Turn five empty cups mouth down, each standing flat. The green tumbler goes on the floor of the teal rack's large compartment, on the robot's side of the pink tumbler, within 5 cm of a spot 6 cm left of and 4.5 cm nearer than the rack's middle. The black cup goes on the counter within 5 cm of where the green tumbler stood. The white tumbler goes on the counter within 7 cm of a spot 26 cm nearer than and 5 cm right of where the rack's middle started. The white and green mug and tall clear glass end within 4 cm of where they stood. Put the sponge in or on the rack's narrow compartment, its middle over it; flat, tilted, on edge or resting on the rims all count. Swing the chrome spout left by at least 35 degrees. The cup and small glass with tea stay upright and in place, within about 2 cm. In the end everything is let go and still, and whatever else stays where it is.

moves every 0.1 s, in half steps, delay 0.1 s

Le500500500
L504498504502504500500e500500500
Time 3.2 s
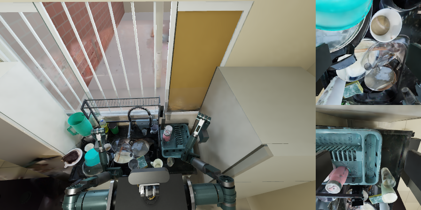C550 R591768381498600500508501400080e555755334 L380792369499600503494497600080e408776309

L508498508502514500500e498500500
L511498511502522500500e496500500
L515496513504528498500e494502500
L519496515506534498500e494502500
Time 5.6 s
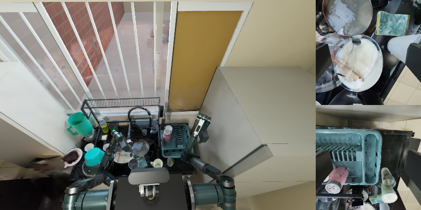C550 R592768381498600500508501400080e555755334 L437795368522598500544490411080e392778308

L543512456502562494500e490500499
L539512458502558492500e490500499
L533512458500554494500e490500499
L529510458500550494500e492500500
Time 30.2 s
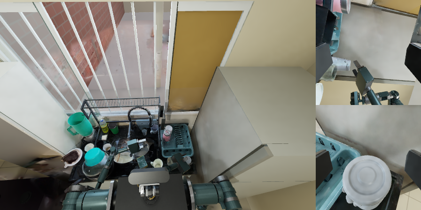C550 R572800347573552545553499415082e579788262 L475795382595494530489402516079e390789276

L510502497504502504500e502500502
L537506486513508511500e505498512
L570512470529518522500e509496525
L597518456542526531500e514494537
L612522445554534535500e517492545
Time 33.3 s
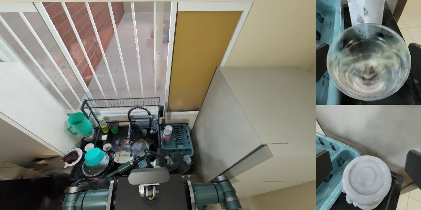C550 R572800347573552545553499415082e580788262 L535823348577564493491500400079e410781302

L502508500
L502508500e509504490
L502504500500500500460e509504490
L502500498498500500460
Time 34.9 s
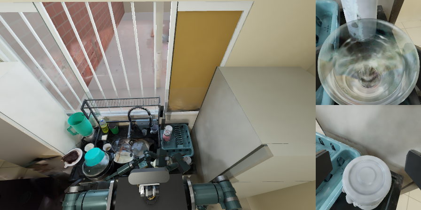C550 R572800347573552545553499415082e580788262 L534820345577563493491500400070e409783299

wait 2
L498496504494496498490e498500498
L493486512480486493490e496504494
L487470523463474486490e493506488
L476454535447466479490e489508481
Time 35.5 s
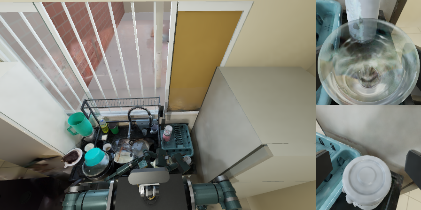C550 R572800347573552545553499415082e580788262 L533817346580559492498489401070e409783298

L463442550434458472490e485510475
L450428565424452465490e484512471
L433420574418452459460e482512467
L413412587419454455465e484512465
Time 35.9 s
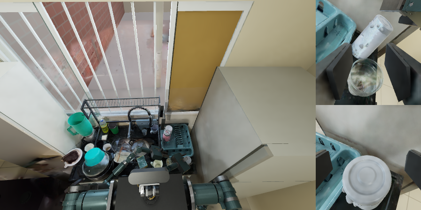C550 R572800347573552545553499415082e580788262 L525802358594533496519437425028e406785293

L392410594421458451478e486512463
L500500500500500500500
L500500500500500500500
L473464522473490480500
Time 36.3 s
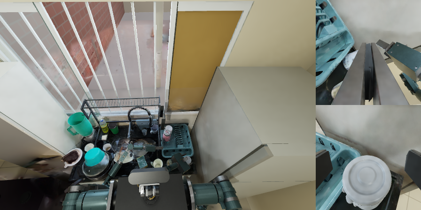C550 R572800347573552545553499415082e580788262 L514792368599515505516413453000e403787288

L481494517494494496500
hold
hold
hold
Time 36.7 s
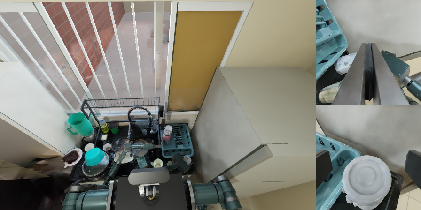C550 R572800347573552545553499415082e580788262 L510789371599511508513409460000e403787287

hold
L508504492506504504540
L517508485512506507540
L519508481514508507540e471496520
L513506485512506507540e463494524
L511510485513506509525
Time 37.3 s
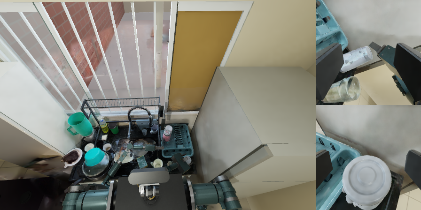C550 R572800347573552545553499415082e580788262 L514790367599514504514413453064e401787290

L515512481513508509505
L515510481515510509500
L511506489510506505500e479492523
L511508489510506505500e475492523
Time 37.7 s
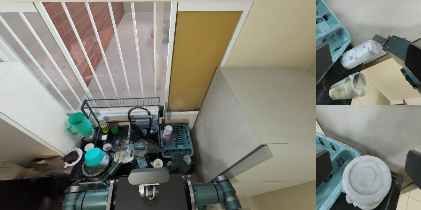C550 R572800347573552545553499415082e580788262 L517792364598520500517419443079e399786292

L511516483515510509500
L515512481517510509500
L509506489510504505500
L507508488510506505500
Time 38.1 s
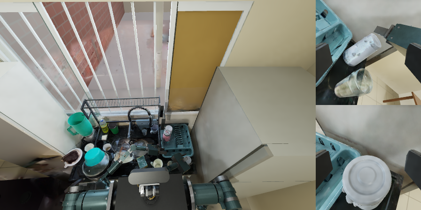C550 R572800347573552545553499415082e580788262 L520795361597525497517426435079e396785296

L511514483515510509500e485490521
L513512481515510509500e485490523
L511514481517510509500
L513514481520510507500
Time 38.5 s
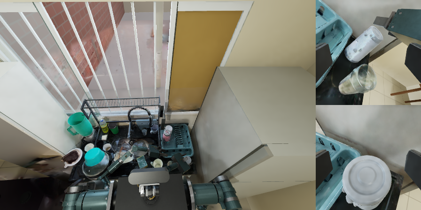C550 R572800347573552545553499415082e580788262 L522798357595531494517435426079e395783299

L511512483516510507500
L511512483515510509500
L511514481519512509500
L509512483518510507500
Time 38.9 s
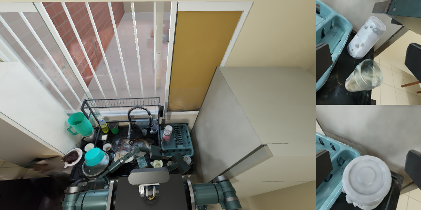C550 R572800347573552545553499415082e580788262 L524801353592538491514447417079e395782301

L509512485518510507500
L509514481520514507500
L507510484516510505500
L507510486514508507500e517504491
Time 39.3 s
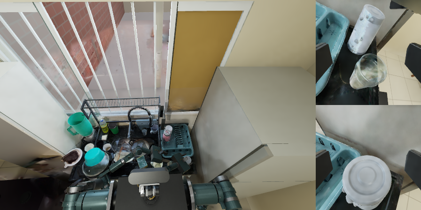C550 R572800347573552545553499415082e580788262 L526803349589544489509459409079e396781303

L507514482518512507500e521506489
L509510485516510505500
L504506492508506502500
L504506492508506502500
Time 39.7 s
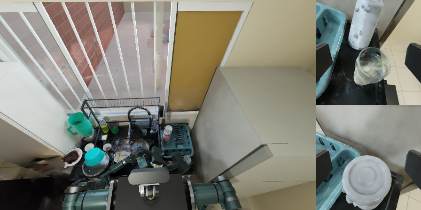C550 R572800347573552545553499415082e580788262 L527806347586550488505470405079e398782302

L503508490514508505500e515504491
L505508488514508505500e519506487
L507506488510506505500
L502504494506504502500
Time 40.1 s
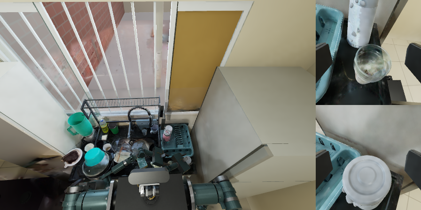C550 R572800347573552545553499415082e580788262 L528808345583554488500479402079e400782301

L502504494506506502500
L502508492508506502500e515504489
L502506494510506503500e517508483
L502504492508506502500
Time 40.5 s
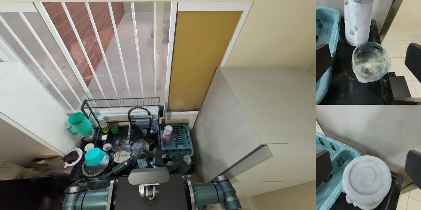C550 R572800347573552545553499415082e580788262 L528810343582556488496485401079e401783301

L502504494506504502500
L502504496506504502500
L502504496506504502500
L502502496506504502500e513504487
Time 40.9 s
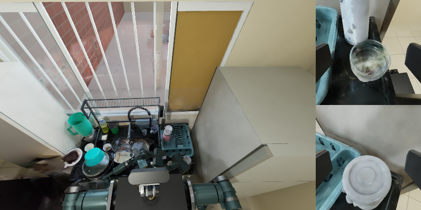C550 R572800347573552545553499415082e580788262 L529810342580558488493489401079e403783300

L500504496506504500500e513506485
L502502496504502500500
L500502496504502502500
L502502496504504502500
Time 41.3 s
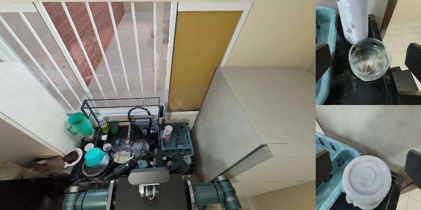C550 R572800347573552545553499415082e580788262 L529811341579560488490493401079e404783298

L500504496504504502500
L500504498506504500500e509504489
L500502496506504500500e511506487
L502502494
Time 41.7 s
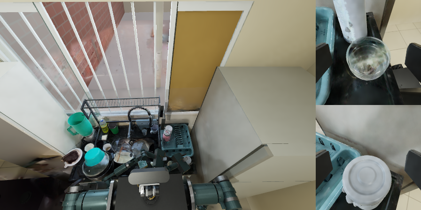C550 R572800347573552545553499415082e580788262 L529812340578561488487497401079e405784298

L502502496504502502500
L502502498506504502500
L502502498
hold
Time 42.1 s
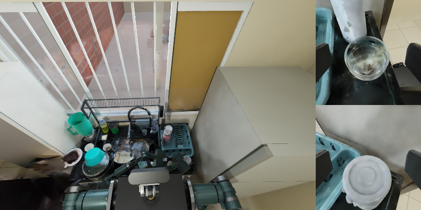C550 R572800347573552545553499415082e580788262 L529812340577562488486499401079e406784297

Le506502492
Le506502492
hold
hold
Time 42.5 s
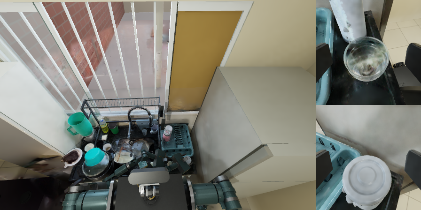C550 R572800347573552545553499415082e580788262 L530812339577563488485500401079e406784297

hold
L502508502
L506516504
L508522502
L508524500
L508526498
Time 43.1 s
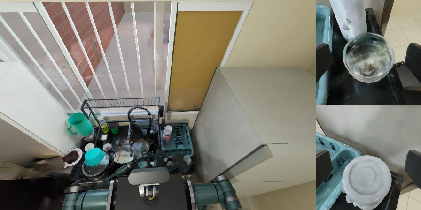C550 R572800347573552545553499415082e580788262 L531816340577563488485500401079e407784297

L510526497
L508524496
L508520498
L508518498
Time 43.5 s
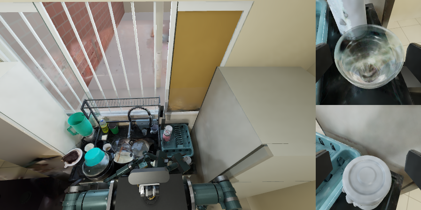C550 R572800347573552545553499415082e580788262 L532821340577563488485500401079e409784296

L506516498
L504516498
L504512498
L504508498
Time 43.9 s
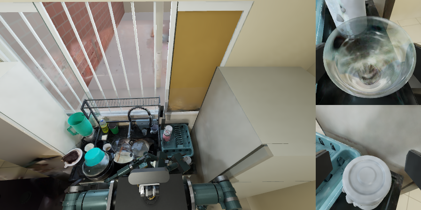C550 R572800347573552545553499415082e580788262 L534825339577563488485500401079e410784296

L502504500500500500460
L500500500500500500460
L500500500500500500460
L500500500500500500460
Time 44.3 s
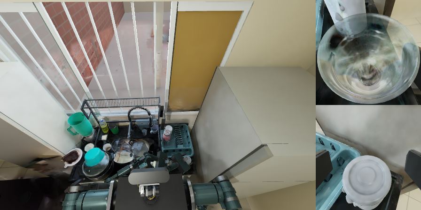C550 R572800347573552545553499415082e580788262 L534826339577563488485500401070e410784296

L500500500500500500460
L500492500
L500484500
L498480494
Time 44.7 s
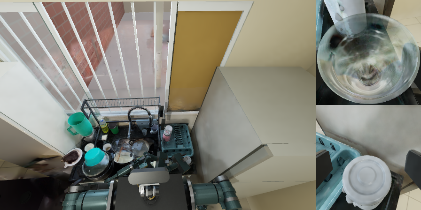C550 R572800347573552545553499415082e580788262 L534825339577563488485500401070e410784295

L495476490
L491476487
L494488492
Le507502490
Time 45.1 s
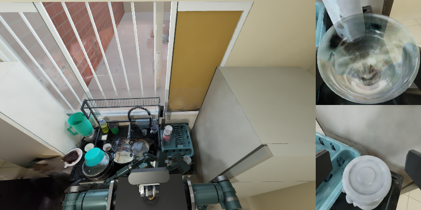C550 R572800347573552545553499415082e580788262 L533820338577563488485500401070e409785295

Le508502492
hold
hold
hold
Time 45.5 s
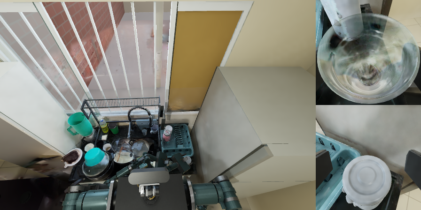C550 R572800347573552545553499415082e580788262 L533821337577563488485500401070e409785293

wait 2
L498496504496496498490e500500500
L495484514480486493490e498502496
L488470529463474488490e498502492
L479454547447464481490e497504486
L468440562433458474490e495506482
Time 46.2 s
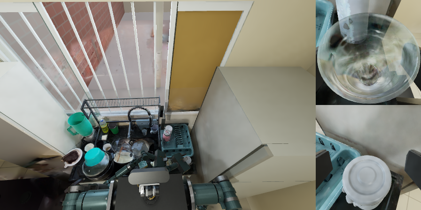C550 R572800347573552545553499415082e580788262 L531815341583554487499480402070e408786292

L453428577426452467490e493508478
L436418590420450463490e494508472
L418412599416452457490e496508470
L397410606419454451490e496508470
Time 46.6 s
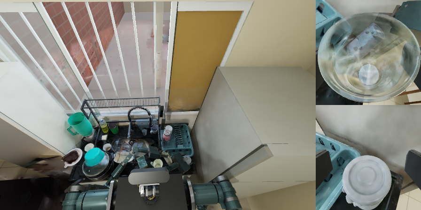C550 R572800347573552545553499415082e580788262 L520798359597524497517426435070e407787287

L380414603425458447490e496506468
L366420598431464446490e498506470
L359428586441470446490e500504474
L364440570453474451490e500504474
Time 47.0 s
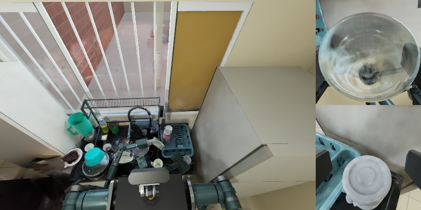C550 R572800347573552545553499415082e580788262 L493779381597489523491401489070e407788280

L379454553462480460490e501502478
L406468534474486470490e501502484
L445482517487492483490e501500490
L482496505494498494490e500500498
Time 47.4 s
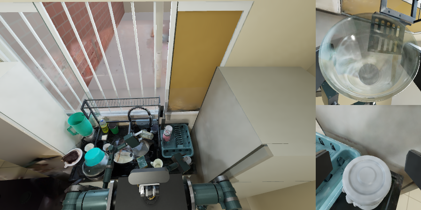C550 R572800347573552545553499415082e580788262 L470769391586471541464407510070e407789276

hold
hold
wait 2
R489496511506498504500e502502508
R459482548521490515500e506504530
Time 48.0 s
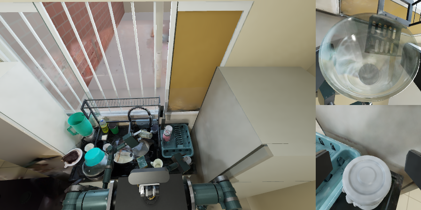C550 R571800347572552545553500415082e580788263 L468769392586470542463408511070e407789276

R421460587538478528500e511506557
R381434611550468539500e515504583
R351410615555462547500e518498603
R330390602555456553500e519490615
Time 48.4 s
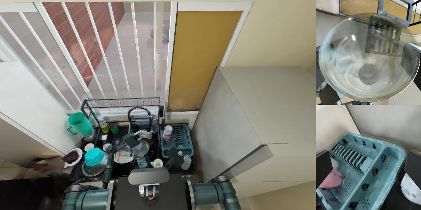C550 R550790367548550572562539432082e582788276 L468769392586470542463408511070e407789276

R319380573551450555500e523482618
R323384541543448553500e523474614
R343398513531450546500e522468605
R370420490522456537500e519466589
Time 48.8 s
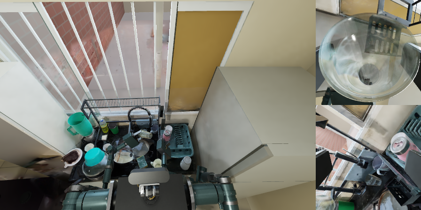C550 R511766380497530595553581476082e587785300 L468769392586470542463408511070e407789276

R405444482514466527500e514470567
R447468487507480512500e508480541
R482488495502494504500e501492516
hold
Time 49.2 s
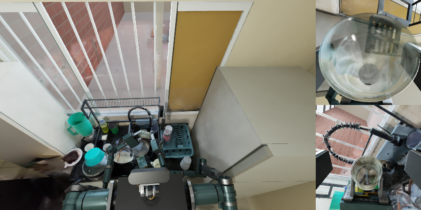C550 R494756378473519594542591494081e589779313 L468769392586470542463408511070e407789275

hold
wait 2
R492504506 L508494496
R483508509 L517490491
R483508509 L517490489e466506492
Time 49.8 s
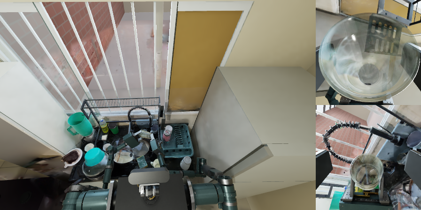C550 R493757378473519594542591494081e589779313 L469768391586470542463408511070e406789275

R485508509 L515494491e452506493
R483508509 L517498487
R483508509 L519492489
R490504505 L512494493e472502498
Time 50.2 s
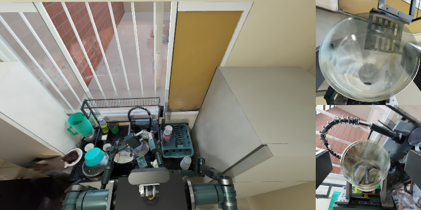C550 R489758380473519594542591494081e586779314 L473766389586470542463408511070e401790274

R496500502 L504498496e462502504
R498500502502500500460 L502504496
R498500502500500500460
R500500500500500500460
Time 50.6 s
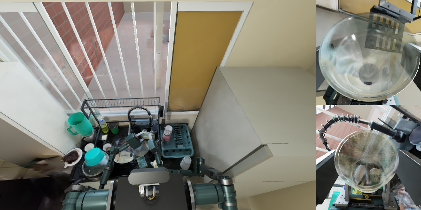C550 R488759381473519594541591494057e585779314 L474766388586470542463408512070e398790273

R500500500500500500460
R500500500500500500460
R500500500500500500460
L500500500500500500514
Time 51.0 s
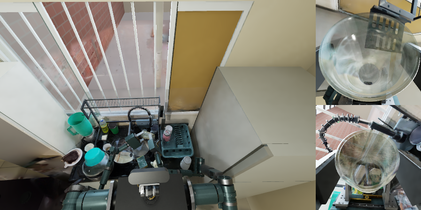C550 R488759381473519594541591494054e585779314 L474766388586470542463408512070e398790273

L500500500500500500510
L500500500500500500506
hold
hold
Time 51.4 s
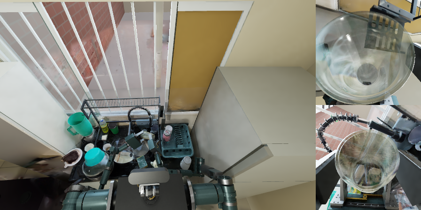C550 R488760381472520594542591493054e586779314 L474766388586470542463408512080e397790273

hold
R508496494 L492504504
R515492491 L486506507
R515492491 L483508509
R514494493 L485508509e471498512
R512494493 L487506509e467498512
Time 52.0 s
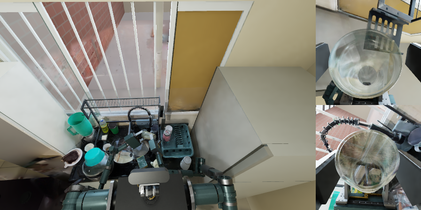C550 R490758379473519594542591494054e587779314 L472767390586470542462408512080e396790274

R510494495 L488508505
R506498496e507494510 L492504504
R506488496e503492514 L496492502
R506474496 L496482504
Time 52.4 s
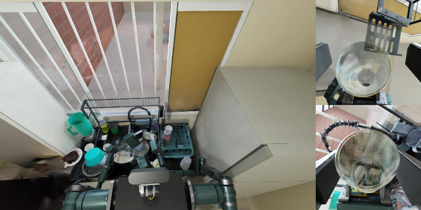C550 R492757378473520594542591493054e588778314 L470767391586470542462408512080e392790276

R504472498 L494480504
R504474498 L494480504e480498507
R504482498 L496486502e482498505
R500492498 L500496498
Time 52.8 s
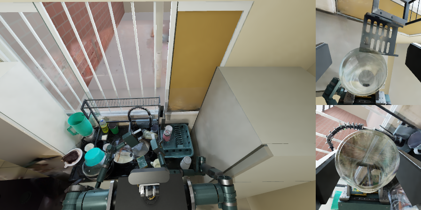C550 R494752377473520594542590493054e588778316 L468763392586470542462408512080e390789277

hold
hold
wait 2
R508510502498504496490e498502496
R529536510491514487490e489508483
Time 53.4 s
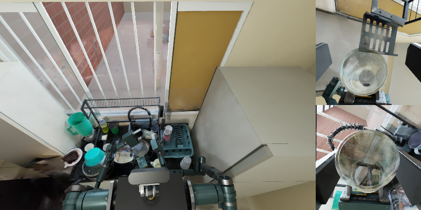C550 R494751377473520594542590493054e587778315 L468763391586470542462408512080e389789277

R555566511481526477490e476516466
R578596503470536468490e467520454
R593616484460540460490e459522443
R603626458451540455490e456520435
